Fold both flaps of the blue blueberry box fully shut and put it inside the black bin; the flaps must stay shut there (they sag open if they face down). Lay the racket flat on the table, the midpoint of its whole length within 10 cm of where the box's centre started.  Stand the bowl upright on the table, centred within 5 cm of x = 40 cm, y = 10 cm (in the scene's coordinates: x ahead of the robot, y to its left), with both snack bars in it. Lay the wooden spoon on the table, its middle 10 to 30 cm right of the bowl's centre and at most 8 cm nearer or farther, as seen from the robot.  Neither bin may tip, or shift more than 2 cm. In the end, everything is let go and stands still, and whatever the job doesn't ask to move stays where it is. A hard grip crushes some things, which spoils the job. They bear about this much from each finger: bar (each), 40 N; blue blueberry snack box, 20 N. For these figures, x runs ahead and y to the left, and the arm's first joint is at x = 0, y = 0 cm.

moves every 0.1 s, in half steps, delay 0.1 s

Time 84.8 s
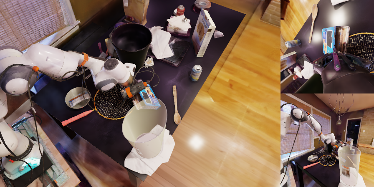C558 R495756416534593516414538465002e384638364

R549480509490502510498
R557494510490502508498
R565506510491504506498
R565514510489504504498
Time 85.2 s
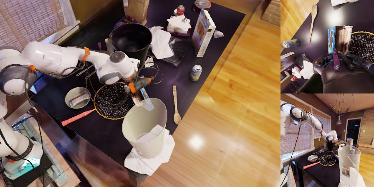C558 R497751418527595515412531465002e384638363

R561516509491504504498
R550516507491502502498
R546514506491504502498
R542514504493504503498
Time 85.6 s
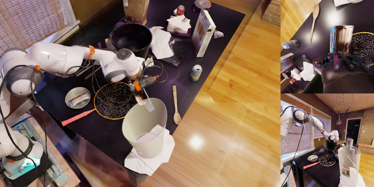C558 R502751419525596513411528464002e387642365

R542516504493504503498
R544516504493504503498
R542516504493504503498
R536516503494504501498
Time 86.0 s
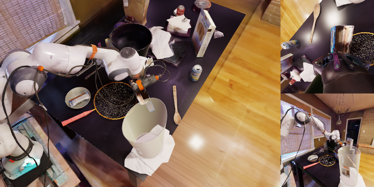C558 R505751420523597512410525463002e389644366

R530516501494504501498
R525516498494504499498
R521516498496504499498
R519516497496504499498
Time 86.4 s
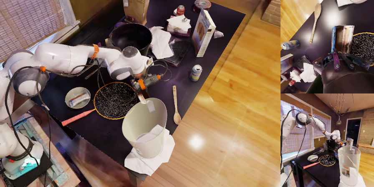C558 R506751421522597511410525463002e391646367

R519516497496504499498
R517516495496504501498
R513514494
R508514491
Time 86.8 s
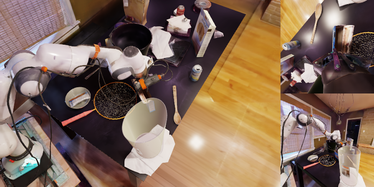C558 R508751422523597511410525465002e392647368

R502512490
R496510489
R494510491
R492510490
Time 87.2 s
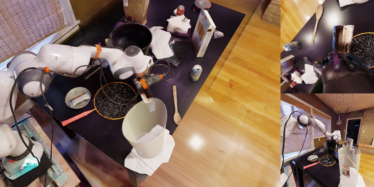C558 R510752422523597510410525465002e393649368

R492510490
R496508491494500509498
R499506494491500517498
R505504495490500523498
R513504498490500523498
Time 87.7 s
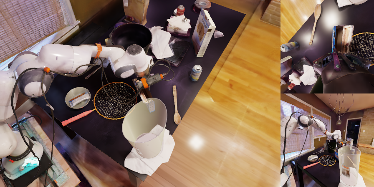C558 R509752421518598508409520464002e394651368

R514506499493498515498
R514506503495498507498
R508506503497498504514
R501504504498498502508
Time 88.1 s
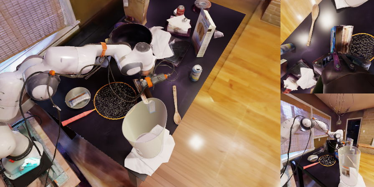C558 R511752421510599504407511464003e398656369

R499504504500498500506
R500494510
R502484513
R502480511
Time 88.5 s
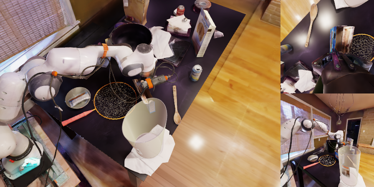C558 R510755420508600503407509464009e399658369

R499484506
R495492503
R494496501
R494498499
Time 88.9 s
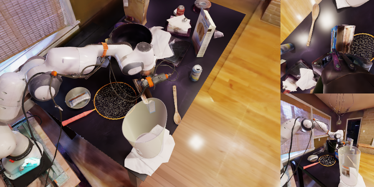C558 R511753421510599504407510464009e399658369

R494498499
R494500497
R494500497500500500540
R494502497500500500540
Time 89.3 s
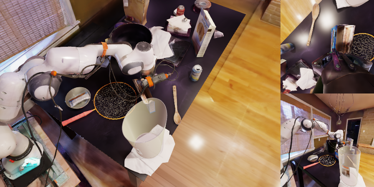C558 R511752421510599504407511464010e399657369

R496500497500500500538
R498500498500500500529
R500500498500500500521
R502500500500500500512
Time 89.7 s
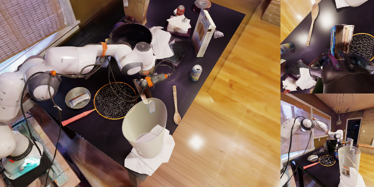C558 R510752421510599504407511464042e399656369

hold
hold
hold
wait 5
R502500500504500491538
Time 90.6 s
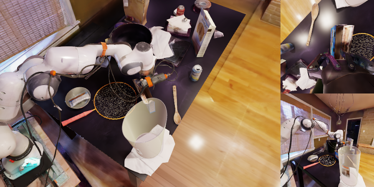C558 R510752421510599504407511464050e398656369

R502500502508500481538
R489492496511500472536
R472482489512500468527
R449474478514500466519
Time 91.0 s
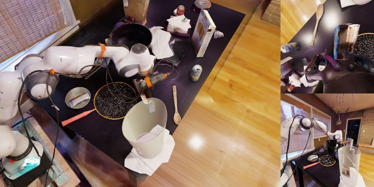C558 R514752423521597508409523464073e396653369

R430470471514498466510
R423476465514498466500
R419484463514498468500
R433502467508500477500
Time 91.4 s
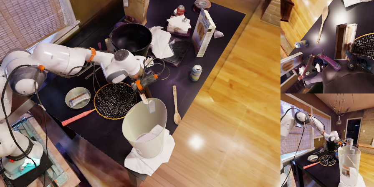C558 R511749422538591515415541467088e388644367

R446518472505500487500
R469526482501500494500
R487526492
R496520497
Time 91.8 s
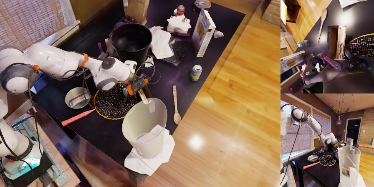C558 R503752418548586518420551468088e384639365

R507516505
R512516510
R516518511
R522516514
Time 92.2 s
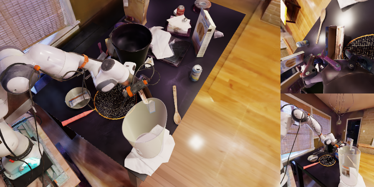C558 R502753417548586518420551468088e384640366

R528514515502500502500
R526512515
R522510512
R516510511
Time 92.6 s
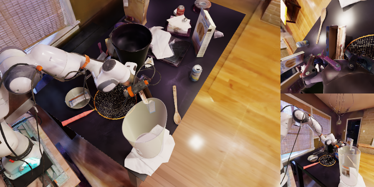C558 R504754418548586518420551468088e385641366

R512508510
R510508510
R508508510
R509506508
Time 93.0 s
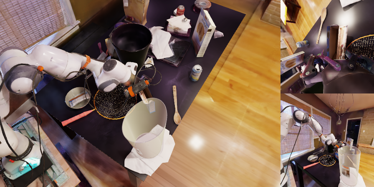C558 R505755418548586518420551468088e386641366

R507506505
R504502503
hold
hold
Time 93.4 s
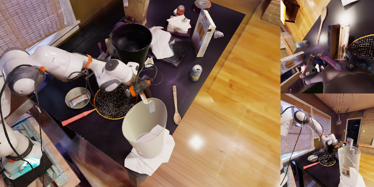C558 R506755419547586518419550468088e387643367

hold
hold
R504500501499500504500
R508500503497500508500
R513496505496500511500
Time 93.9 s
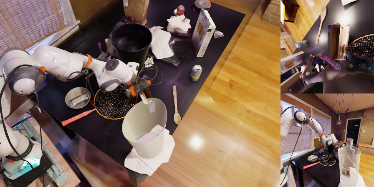C558 R506756419546587518419549468088e387643367

R519492508493500515500
R521490506493500515500
R524488504491500517500
R526490505491500517500
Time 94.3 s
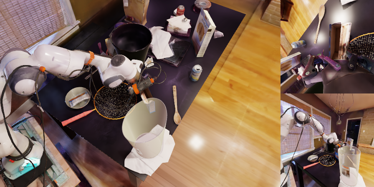C558 R507754421538591516415541467088e388644366

R528492503489500518500
R530496503488500520500
R534500504486500520500
R536504505489500516500
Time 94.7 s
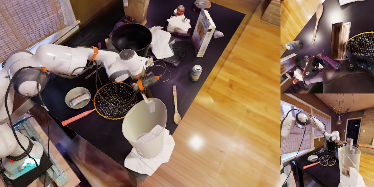C558 R508752422526596513411529465088e391646367

R538506505490500512500
R538508505493500507500
R535508507493500503500
R533508506
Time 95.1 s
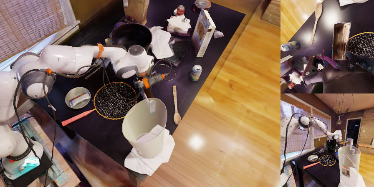C558 R511752422519598510409521464088e395652368

R531508506
R531508506
R530508503
R528508503
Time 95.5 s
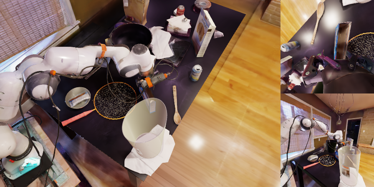C558 R514753424518598509409520463088e398656369

R528510503
R524512502
R524514502
R520516502
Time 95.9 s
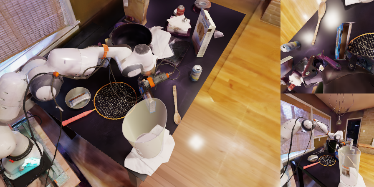C558 R517754425518598509409520463088e400659369

R516518501
R513514498
R511508498
R509504498
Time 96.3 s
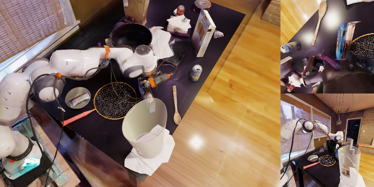C558 R518756425518598509409520463088e401661370

R509502498
R507502497
R507502497
R505502497
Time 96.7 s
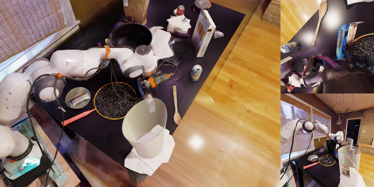C558 R519756425519598509409520463088e401661370

R504502499
hold
hold
hold
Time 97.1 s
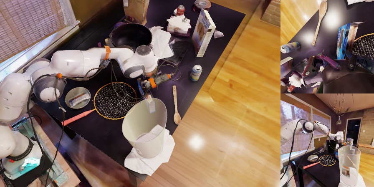C558 R519756425519598509409521463088e402662370

hold
hold
hold
hold
